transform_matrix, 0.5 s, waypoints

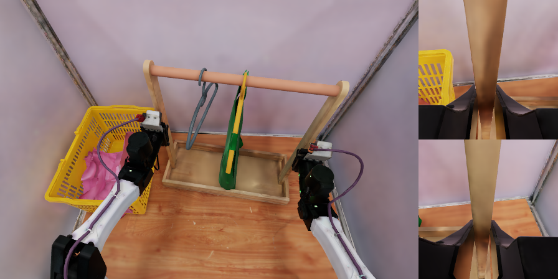R 480 -322 284, 99 -16 -5, -16 -99 2, 18. L 552 190 322, 99 -13 -4, -13 -99 -1, 19. Camera 50 -1 949, 58 2 -82, 4 -100 0
right matrix: 0.056 -0.157 0.986 0.480 0.014 -0.987 -0.158 -0.322 0.998 0.023 -0.054 0.284; gripper: 0.018
left matrix: 0.041 -0.127 0.991 0.552 -0.012 -0.992 -0.127 0.190 0.999 -0.007 -0.042 0.322; gripper: 0.019

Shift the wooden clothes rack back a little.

right matrix: 0.019 -0.147 0.989 0.483 0.001 -0.989 -0.147 -0.322 1.000 0.004 -0.019 0.299; gripper: 0.000
left matrix: 0.025 -0.133 0.991 0.554 -0.005 -0.991 -0.133 0.190 1.000 -0.001 -0.025 0.335; gripper: 0.000
